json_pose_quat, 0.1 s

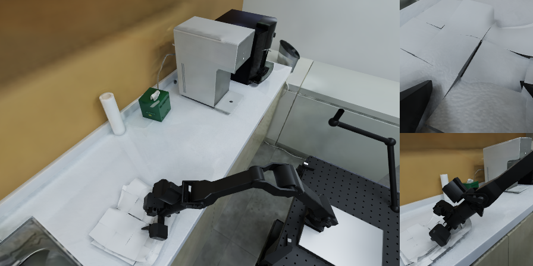R 526 339 23, 64 47 -60, 59 -81 0, 86. Camera 217 469 760, 36 -57 -74, -84 -54 0
{"arm": {"position": [0.526, 0.339, 0.023], "rotation": [0.139, -0.850, -0.279, -0.424], "gripper": 0.086}}

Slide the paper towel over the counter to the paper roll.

{"arm": {"position": [0.525, 0.355, 0.017], "rotation": [0.143, -0.849, -0.291, -0.417]}}
